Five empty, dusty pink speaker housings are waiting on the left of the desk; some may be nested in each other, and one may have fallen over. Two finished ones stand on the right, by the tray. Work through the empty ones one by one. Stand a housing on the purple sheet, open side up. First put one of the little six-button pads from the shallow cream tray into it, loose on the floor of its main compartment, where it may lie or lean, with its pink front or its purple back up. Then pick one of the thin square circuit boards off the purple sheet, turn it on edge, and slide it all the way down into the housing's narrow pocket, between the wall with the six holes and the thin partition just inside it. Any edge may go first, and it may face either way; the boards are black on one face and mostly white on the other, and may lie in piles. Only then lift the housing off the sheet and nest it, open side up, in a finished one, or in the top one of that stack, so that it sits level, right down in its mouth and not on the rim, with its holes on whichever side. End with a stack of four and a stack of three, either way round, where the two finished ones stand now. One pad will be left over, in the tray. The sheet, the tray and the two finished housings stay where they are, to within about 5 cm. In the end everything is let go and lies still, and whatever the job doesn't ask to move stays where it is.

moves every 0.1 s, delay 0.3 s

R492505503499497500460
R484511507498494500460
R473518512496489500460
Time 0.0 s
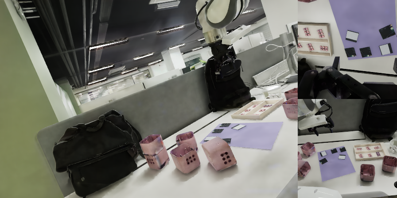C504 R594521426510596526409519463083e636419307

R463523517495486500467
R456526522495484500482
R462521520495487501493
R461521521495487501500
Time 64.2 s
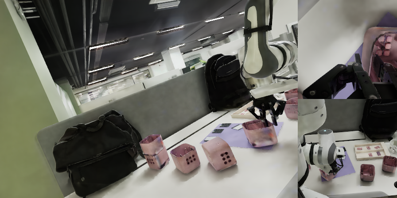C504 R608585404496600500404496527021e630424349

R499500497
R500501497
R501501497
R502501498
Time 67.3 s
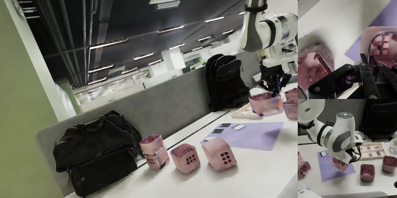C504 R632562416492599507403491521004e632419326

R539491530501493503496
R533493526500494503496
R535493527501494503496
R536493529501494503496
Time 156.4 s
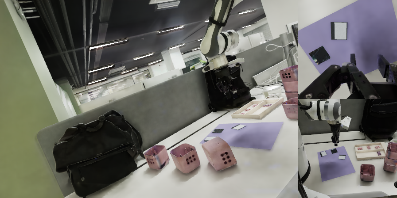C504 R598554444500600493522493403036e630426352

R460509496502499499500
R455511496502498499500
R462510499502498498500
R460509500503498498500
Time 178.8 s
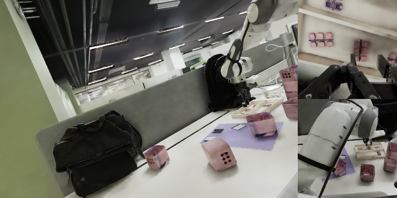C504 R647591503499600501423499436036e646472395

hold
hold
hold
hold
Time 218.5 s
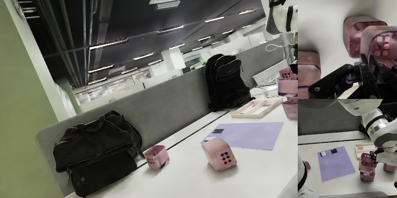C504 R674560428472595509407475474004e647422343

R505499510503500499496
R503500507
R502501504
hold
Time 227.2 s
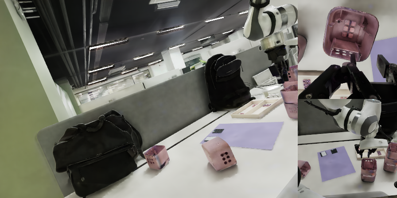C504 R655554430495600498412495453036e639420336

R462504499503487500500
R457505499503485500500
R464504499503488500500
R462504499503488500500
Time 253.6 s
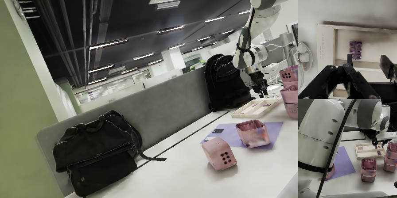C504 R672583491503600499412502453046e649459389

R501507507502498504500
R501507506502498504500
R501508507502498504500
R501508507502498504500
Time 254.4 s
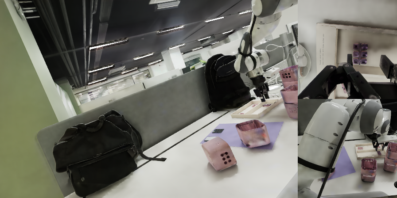C504 R673590492503600498413501451046e651465392

R501498506503499503500
R501498506503499503500
R500499505502499503500
R500499503501499503500
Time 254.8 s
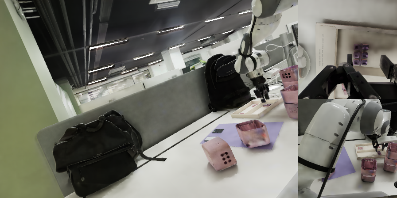C504 R673591492503600498413502451046e651466392

R499500502
hold
hold
hold
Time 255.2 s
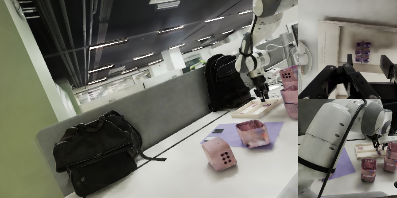C504 R673590494500600500413500451046e652466392

hold
hold
hold
hold
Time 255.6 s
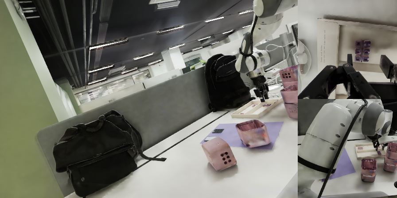C504 R673590494500600500413500450046e652466392

R501503503
R502507506500499499500
R502513506
R502517505
R501519502
R501518500
R501515501
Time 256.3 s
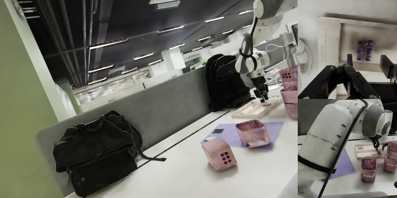C504 R673592495500600500413500450046e652468393

R501512501
R501508501
R501506501
R501504501
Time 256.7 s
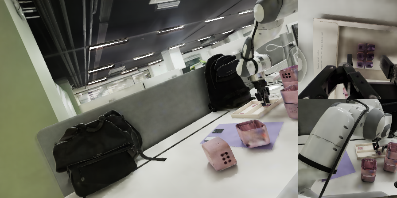C504 R673598494499600499413499450046e653472394

R501502502
R501501502
R501500502
R501500502
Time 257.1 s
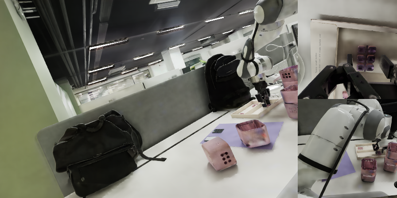C504 R673600494499600499413499450046e653473394

hold
hold
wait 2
R500501497500499499489
R500501496499499499489
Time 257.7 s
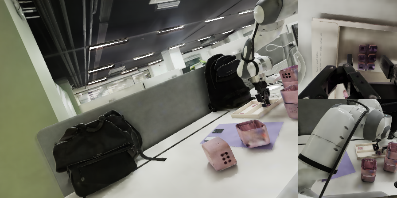C504 R673599495500600500413500450046e653473394

R501500494499499499484
R501501493499500499494
R501501492499500499490
R502501491499500500495
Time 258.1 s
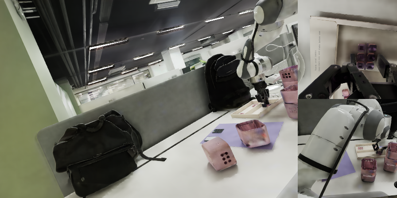C504 R673600495500600501414500450035e653473394

R502502491499500500470
R502502491499500500472
R502494491499500500472
R502487491499500500472
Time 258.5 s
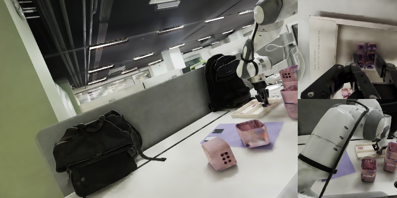C504 R673599495500600501414500449028e652473394

R501468491
R501449491
R496429485499501500490
R491417477498503500490
R491435475497503500490
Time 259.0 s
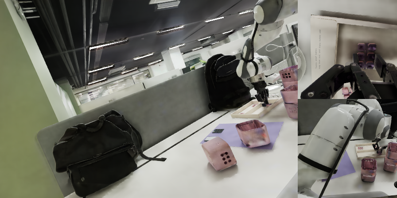C504 R673598496500600501414501449028e652471394

R477446461497507500490
R464457451497510500490
R457472445497512500490
R456480445498512500490
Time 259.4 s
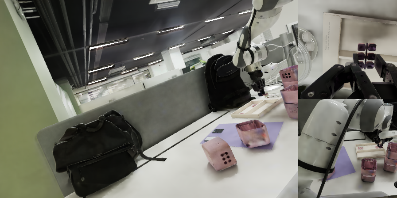C504 R672578495500600502414501450028e651460388

R460486446499512500490
R473489456500510500490
R475491458500510500490
R474491458500510500490
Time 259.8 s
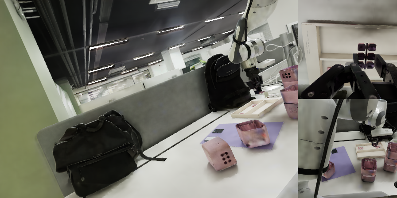C504 R660572485500600500409500458028e646448381

R469492456500511500490
R473491463500510500490
R472490462500510500490
R471490460500511500490
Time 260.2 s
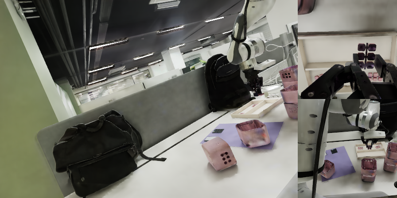C504 R652572475500600500407500464028e642442376

R469490457501512500490
R475490463501510500490
R474490462501510500490
R473490460500510500490
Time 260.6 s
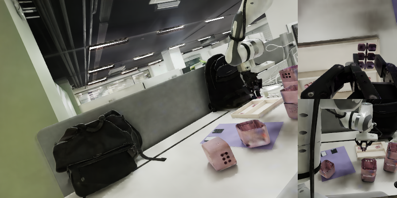C504 R643572466500600499404500472028e639437371

R470490458500511500490
R476490464501510500490
R474490463501510500490
R473490462501510500490
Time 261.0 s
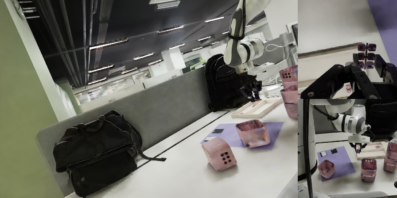C504 R635573458500600499402500479028e636433366

R470491458501511500490
R475490465501509500490
R474490463501510500490
R473490462501510500490
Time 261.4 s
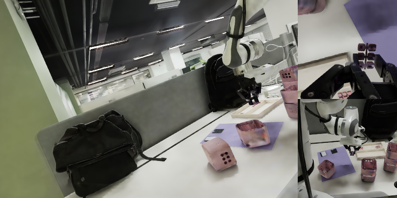C504 R627573449500600499401500487028e633430361

R470490459501511500490
R475490465501509500490
R474490464501509499490
R473490463501510499490
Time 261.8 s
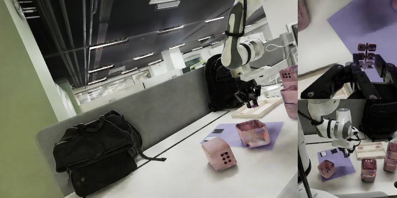C504 R618573441500600499400500495028e630428357

R470491460501511499490
R477491466501508499490
R477491465501508499490
R477490464502509499490
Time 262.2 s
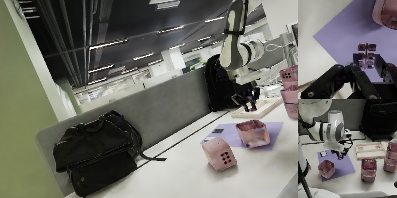C504 R609573432500600499400500503028e628426352

R473491461502510499490
R478491467502508499490
R477495466502508499490
R478500467502509499490
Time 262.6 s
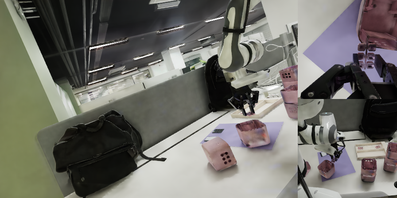C504 R601574423500600498401500511028e627424348

R480502468502509499490
R487512476501506499490
R495518485501504499490
R500517492
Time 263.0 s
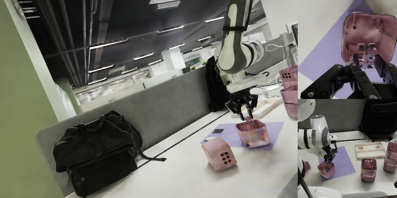C504 R593575415500600499402500518028e625424345

R502520496
R502521497
R502520498
R502518499
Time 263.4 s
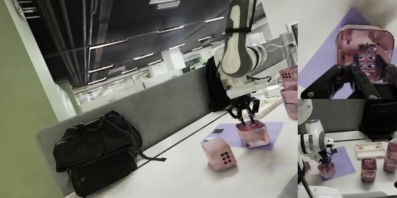C504 R590579410500600500402500521028e623424347

R501515500
R500512500
R499511501
R498510501
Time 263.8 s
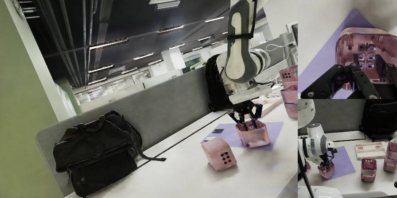C504 R590584410500600499402500521028e622427351

R498510502
R498508502
R498505503
R498503503
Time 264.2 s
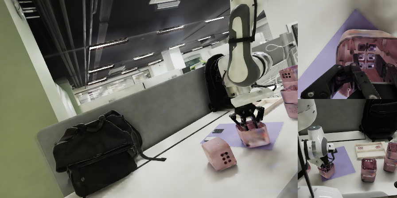C504 R591587409500600499402500521028e621428354

R498501503
R498500502
R499500502
hold
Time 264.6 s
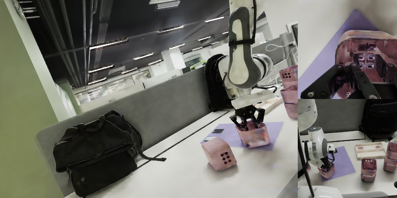C504 R591589409500600499402500521028e620429356

hold
hold
hold
hold
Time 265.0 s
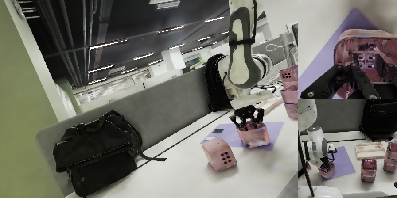C504 R590589410500600500403500522028e620429356

hold
hold
R500500500500500500514
R500500500500500500507
R500500500500500500507
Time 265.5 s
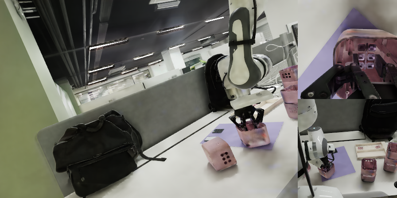C504 R590589410501600500403501523028e619429356

hold
hold
hold
hold
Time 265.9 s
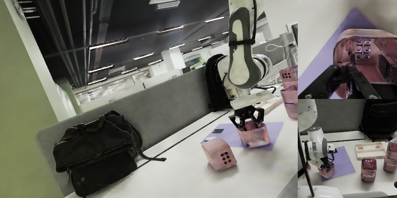C504 R590589410501600500403501523036e619429356

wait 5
R500492500
R500485500
R500474499
R501464498
R501455497
R501449496
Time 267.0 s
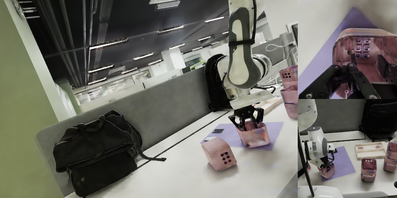C504 R590589410501600500403501523035e620429355

R500451506500494502500
R499456516500487502500
R497473528500481502531
R495490536499479501531
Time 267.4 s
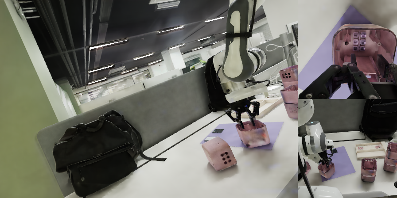C504 R589580412502600500403502523035e622426349

R494501530498482501531
R492511534498481501519
R490517538498479501508
R491516534498481501500
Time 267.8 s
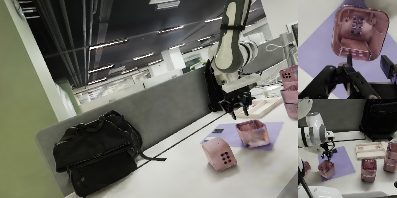C504 R589571420501600502400501507052e624424346

R491517538498480501500
R491516540498478500500
R492513534498481500500
R491513538498480500500
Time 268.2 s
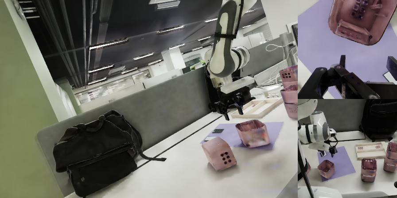C504 R586575430501600502401501489066e622428354

R490514540498479501500
R491511535498481501500
R490512538498480501500
R490513540498478501500
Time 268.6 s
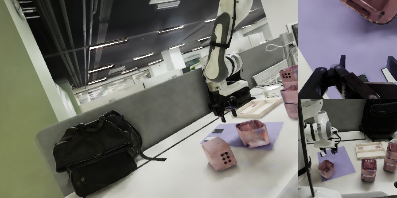C504 R584579440501600502405502470066e620433363

R490511535498481501500
R490512534498482502500
R491512530498484502500
R492511527499485502500
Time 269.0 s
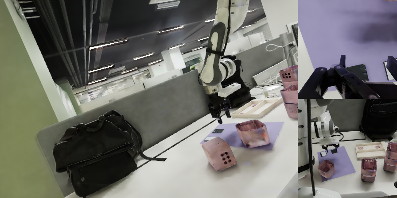C504 R582582451502600501412502452066e620439371

R493509524499487502500
R493506519499489502500
R494506512498492501500
R495506507498494501500
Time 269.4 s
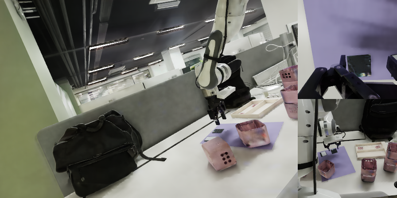C504 R581586460502600501420502440066e620446377

R496507504498495502500
R497508503498496502500
R497508503499496502500
R497507504499496502500
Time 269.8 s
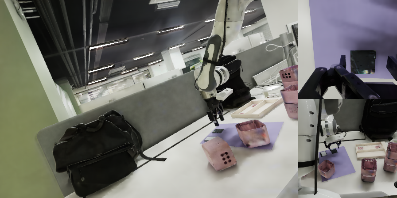C504 R580589463502600501423502436066e619449380

R497504504499497502500
R497502504500497502500
R497500503500497502500
R497498502500497502500
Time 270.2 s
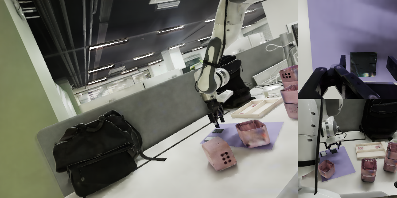C504 R580591463502600500424502435066e619451382

R497498502500498502500
R497498502500498502500
R497498502500498502500
R498499501
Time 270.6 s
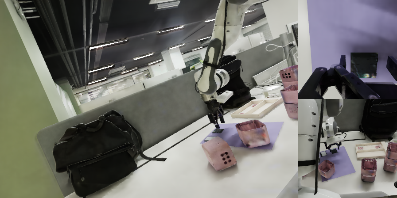C504 R580592464502600500425502434066e619452382

hold
hold
hold
hold
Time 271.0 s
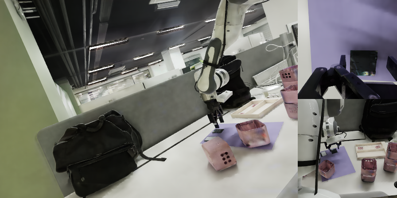C504 R579592464501600501426501433066e619452383

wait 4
R499504501499500501500
R497509502499499501500
R497514502
R497517502
R498518502
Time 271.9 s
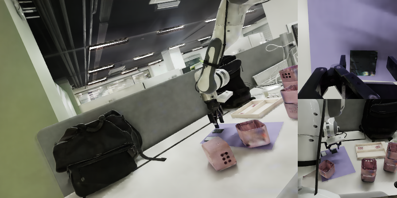C504 R579592464501600500426501432066e620452383

R499517502
R500515502
R501512502
R502509500
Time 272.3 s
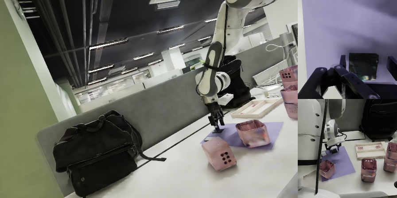C504 R578597464500600500427500432066e620455385

R503507499
R504504500
R504502500
R504501500
